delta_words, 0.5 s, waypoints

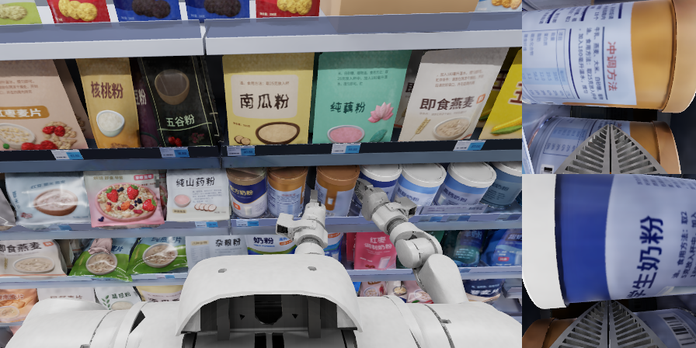R 300 688 751, -22 18 96, 3 98 -17, 0. L 156 681 690, 19 17 97, 4 -99 17, 0. Camera 795, -1 65 76, 100 2 0

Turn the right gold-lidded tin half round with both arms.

R left 6 up 5 near 13 cw 1 L right 5 down 1 away 12 tipaway 0
